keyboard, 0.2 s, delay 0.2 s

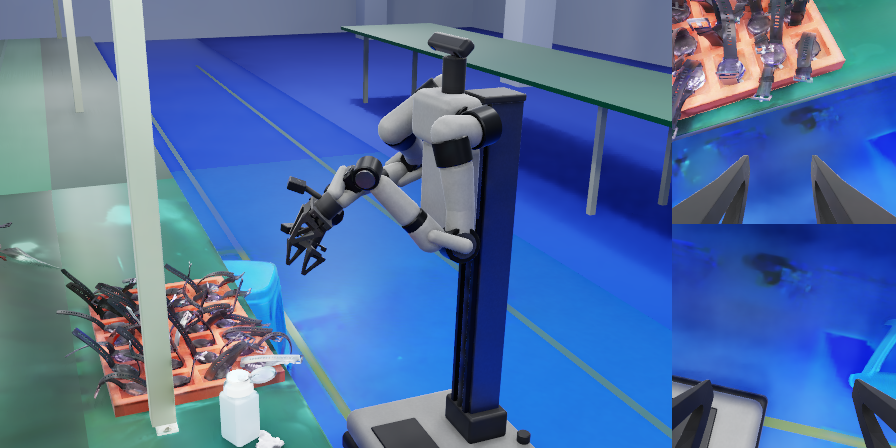R -117 919 2150, -47 82 -32, -54 2 84, 90. L -98 662 1732, -74 68 -3, -4 0 100, 39. Base. Camera 834, 0 34 94, 100 0 0

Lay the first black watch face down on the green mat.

R> x1 L> x1 B 10 -2 0.0
